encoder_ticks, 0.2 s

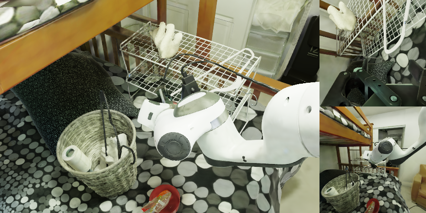R joints 45 1 -18 -126 -97 146 3, 629 231 389, 87 -20 -46, -50 -32 -81, 76. Camera 3 396 1000, 70 -15 -70, -21 -98 0
2556,2061,1847,612,949,3704,2086,76

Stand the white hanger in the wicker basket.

2554,2066,1846,616,946,3707,2092,76
